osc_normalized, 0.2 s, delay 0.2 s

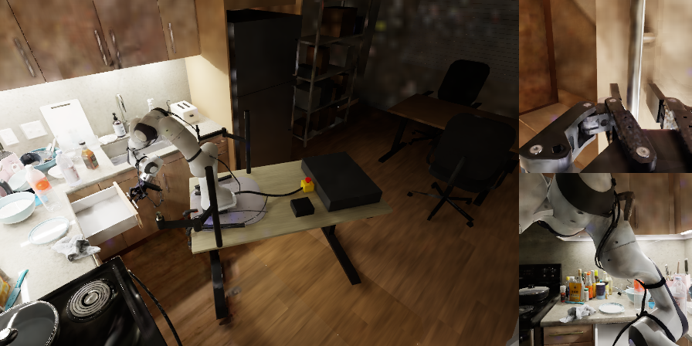R 509 -219 -86, 62 39 -68, 61 31 73, 32. Camera 6 1241 1117, -20 -78 -60, -97 25 0

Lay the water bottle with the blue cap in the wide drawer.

[-0.108, -0.142, 0.243, -0.076, -0.045, 0.017, 0.22]
